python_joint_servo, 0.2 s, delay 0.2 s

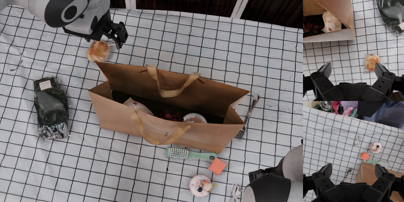R joints 1 -43 -5 -153 -4 110 120, 323 -281 327, 0 0 -100, -23 97 0, 85. L joints -129 -48 106 -94 41 101 114, 630 188 245, -10 -8 -99, 14 99 -9, 85. Camera 207 -17 1111, 30 5 -95, 17 -99 0
right.servo_j([0.009, -0.743, -0.092, -2.666, -0.070, 1.921, 2.089])
right.gripper.move(0.085)
left.servo_j([-2.245, -0.840, 1.846, -1.638, 0.713, 1.767, 1.988])
left.gripper.move(0.085)

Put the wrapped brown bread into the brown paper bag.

left.servo_j([-2.301, -0.934, 1.933, -1.584, 0.811, 1.847, 2.074])
